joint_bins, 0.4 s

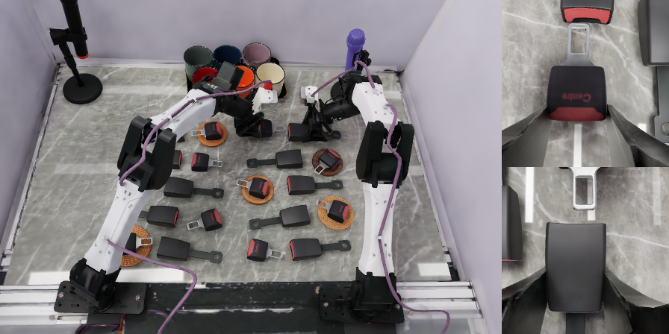R joints 1 149 128 -74 -54 -92, 490 -190 38, -4 80 -60, 100 4 -2, 49. L joints -28 148 127 -34 43 43, 489 -54 51, 6 -80 -60, -100 -8 0, 51. Camera -165 12 963, 49 -4 -87, 2 -100 6

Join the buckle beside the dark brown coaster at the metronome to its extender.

128 128 128 128 129 128 15 128 129 129 126 128 129 26
